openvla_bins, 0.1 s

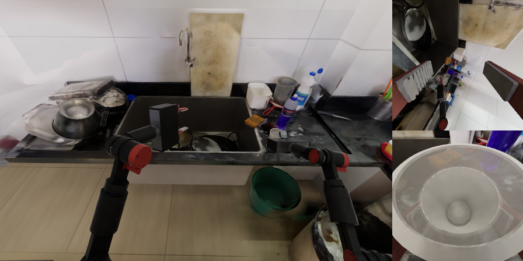R 394 46 845, 0 -13 99, 100 1 0, 61. L -45 -44 650, 50 -28 82, 0 -95 -32, 70. Base. Head 0 44. Camera 671, 0 -72 -69

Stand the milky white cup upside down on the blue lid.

127 126 125 127 128 127 202 128 128 128 128 128 128 255 128 128 128 128 128
